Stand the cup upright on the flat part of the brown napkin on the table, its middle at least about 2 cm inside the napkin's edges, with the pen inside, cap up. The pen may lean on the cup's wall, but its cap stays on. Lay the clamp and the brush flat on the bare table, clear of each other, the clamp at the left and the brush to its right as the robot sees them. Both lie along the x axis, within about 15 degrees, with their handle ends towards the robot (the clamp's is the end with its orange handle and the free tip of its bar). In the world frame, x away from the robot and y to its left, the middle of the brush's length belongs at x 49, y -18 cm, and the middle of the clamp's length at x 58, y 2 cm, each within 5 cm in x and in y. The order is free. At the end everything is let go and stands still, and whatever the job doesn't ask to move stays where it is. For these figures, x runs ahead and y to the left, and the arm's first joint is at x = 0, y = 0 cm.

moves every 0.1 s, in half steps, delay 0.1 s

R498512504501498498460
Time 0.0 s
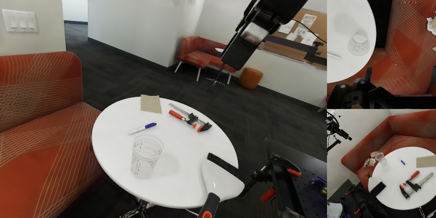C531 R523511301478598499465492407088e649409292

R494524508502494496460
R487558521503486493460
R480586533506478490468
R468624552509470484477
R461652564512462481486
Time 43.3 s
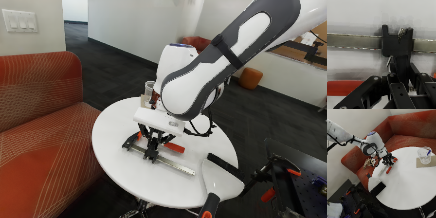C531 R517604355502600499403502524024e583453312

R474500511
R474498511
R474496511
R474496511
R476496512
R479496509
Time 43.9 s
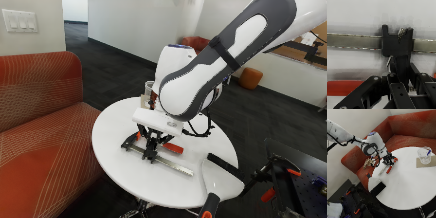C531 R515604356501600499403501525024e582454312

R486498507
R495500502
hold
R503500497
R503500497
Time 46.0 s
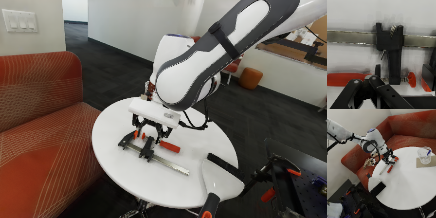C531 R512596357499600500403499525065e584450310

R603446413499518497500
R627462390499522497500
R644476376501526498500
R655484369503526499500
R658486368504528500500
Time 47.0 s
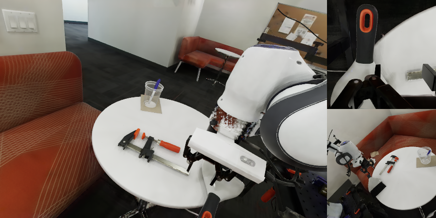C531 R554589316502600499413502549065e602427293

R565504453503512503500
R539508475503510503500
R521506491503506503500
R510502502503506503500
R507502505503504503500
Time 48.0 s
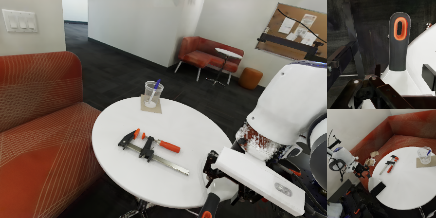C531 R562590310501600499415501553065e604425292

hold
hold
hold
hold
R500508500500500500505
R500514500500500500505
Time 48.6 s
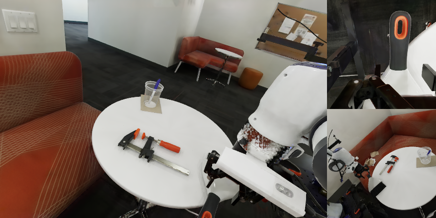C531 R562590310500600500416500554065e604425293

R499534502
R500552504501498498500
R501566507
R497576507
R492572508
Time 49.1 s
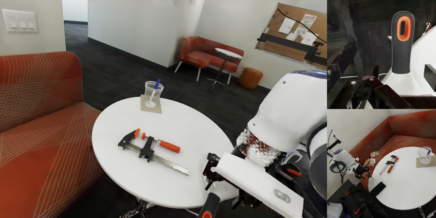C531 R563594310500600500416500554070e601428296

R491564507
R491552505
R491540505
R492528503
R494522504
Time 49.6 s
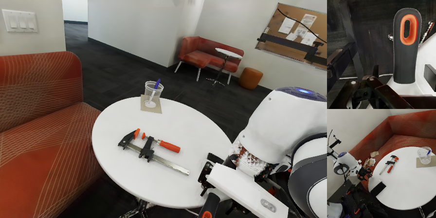C531 R563602310500600500416500554070e594434300

R494516504
R494516504
R496514505
R496514505
R497514503
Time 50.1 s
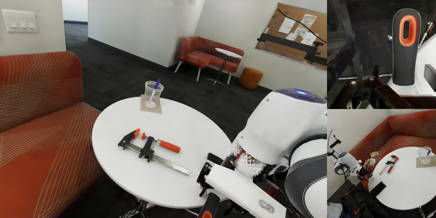C531 R563602310500600500416500554070e593435300

R497512501
R497508501
hold
hold
hold
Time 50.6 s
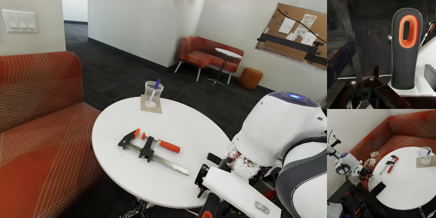C531 R562605311501600500415501553070e592437300

R502496501
R502496501
R502496501
R503496499
R503496499
R503496499
R503496499
R503496499
R503496499
R503496499
R503496499
R503496499
R500496500
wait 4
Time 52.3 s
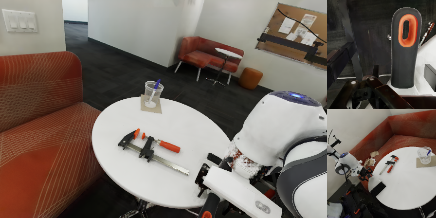C531 R562604311500600500415500553070e592437300

hold
hold
R501500498500498500460
R501500498500498500460
R501500498500498500460
R501500498500498500460
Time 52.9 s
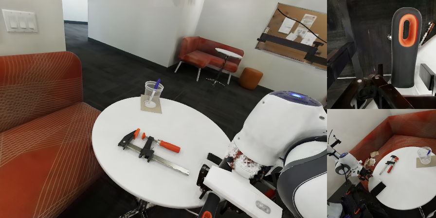C531 R562604311500600500415500553054e592437300

R500500500500500500460
R500500500500500500460
R500492500500500500464
R500484500500500500464
R500466504500496500464
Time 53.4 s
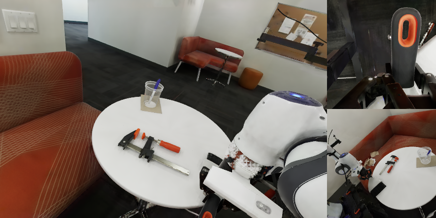C531 R562604311500600500415500553036e593436300

R501448509500492500490
R507438531500476500490
R509432551498462499490
R519444586498438499490
R524458614498420499490
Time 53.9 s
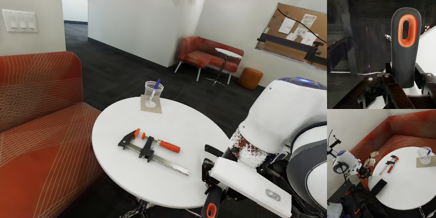C531 R562597315500600501409499541036e598431300

R530474638499406497490
R533486652497400497490
R533492656497394497490
R527494654499392497490
R521496654498390499490
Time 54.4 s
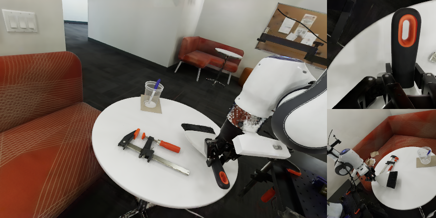C531 R568592343500600501403500475036e607427316

R516498649498390499490
R513502646498392499490
R512508643498396499490
R508524622498412499490
R503540603498426499490
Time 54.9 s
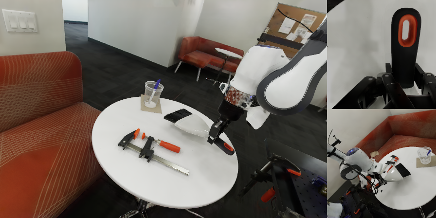C531 R573590367499600501435500424036e614428331

R496558568496448498490
R490568541496466498490
R485566522496480498490
R483560515498490499490
R484548513
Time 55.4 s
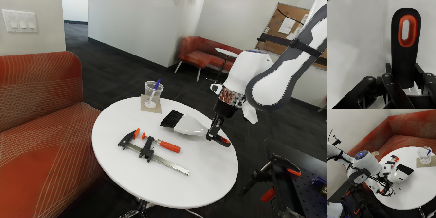C531 R575597376500600499458500409036e616434340

R485540515
R487530516
R489524517
R489520515
R489516515
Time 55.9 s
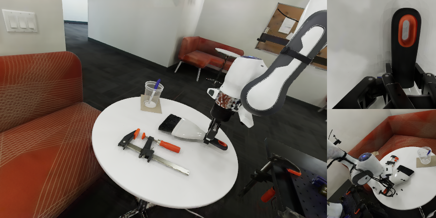C531 R575601376500600498459499409036e614437343

R489516515
R489514515
R491514516
R493514512
R498512510
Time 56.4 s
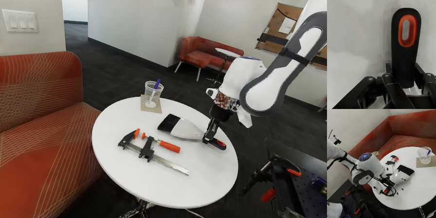C531 R573602377500600499460499408036e613438344

R500508506
R500502504
hold
R500496500
R501496498
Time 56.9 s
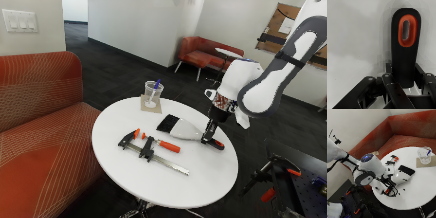C531 R573604378500600500460499408036e612440345

R502496496
R502496496
R502496496
R502496496
R502496496
R503496499
R503496499
R503496499
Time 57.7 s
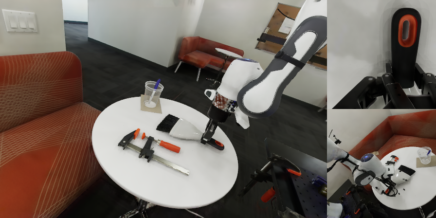C531 R573604378500600500460500408036e612440345

R503496499
R503496499
R503496499
R503496499
R501496498
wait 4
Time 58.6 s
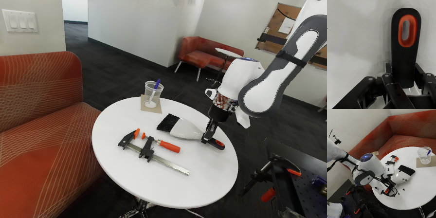C531 R573603378500600500460500408036e613439344

hold
R501502498500500500520
R501502498500500500520
R501490498500500500520
R500480500500500500514
R501450498500500500506
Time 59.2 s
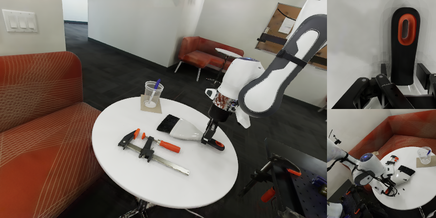C531 R573602378499600500460500408053e613438343

R503424497
R502390494
R503364493
R508362492
R511368489
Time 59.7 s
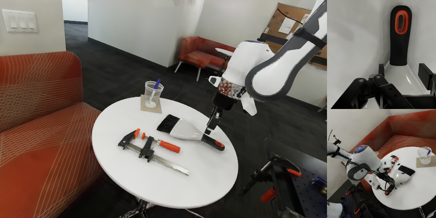C531 R572585380500600501460501408055e620428335

R513402488
R512432487
R511466489
R508490492496498500500
R504502495496496500500
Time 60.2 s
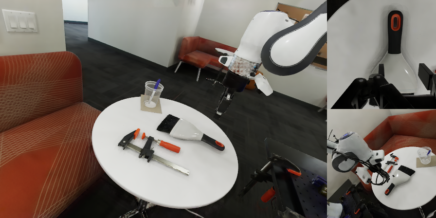C531 R573570379501600502459502409055e628419325

R502506496495496502500
R499506497495496502500
R498506499495498502500
R497506501
R497506501
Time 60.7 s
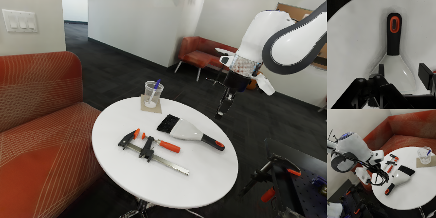C531 R574570378500600501460501408055e629418325

R495506502
R495506502
R495506502
R495504502
R496504505
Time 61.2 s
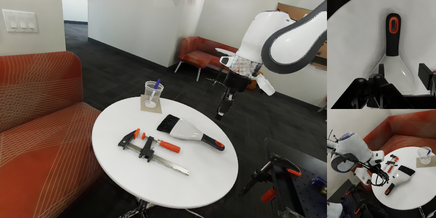C531 R574571378500600500460500408055e629419326

R496502505
hold
hold
hold
hold
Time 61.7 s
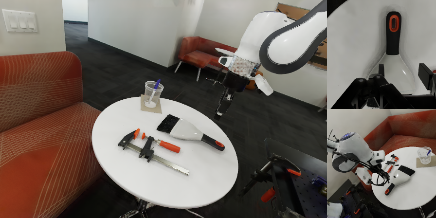C531 R573571378500600500460500408055e629419326

hold
hold
hold
hold
hold
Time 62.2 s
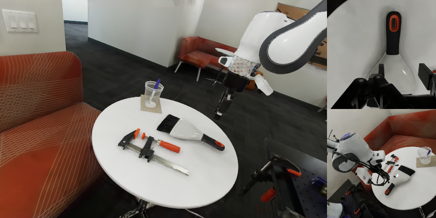C531 R573571378500600500460500408055e629419326

hold
hold
hold
hold
hold
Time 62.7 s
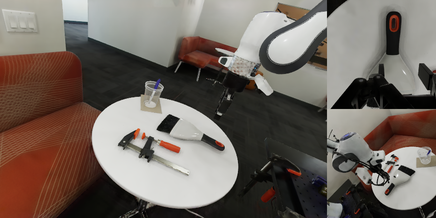C531 R573571378500600500460500408055e629419326

done
